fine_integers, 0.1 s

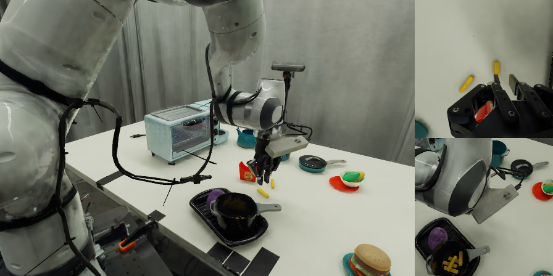R 600 42 64, 3 0 -100, -98 20 -3, 25. Camera 26 -385 496, 57 73 -37, 79 -61 0
60029,4185,6412,-19681,24155,-370,2471

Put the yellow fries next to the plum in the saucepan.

61341,4414,2781,-19722,24311,-163,2487
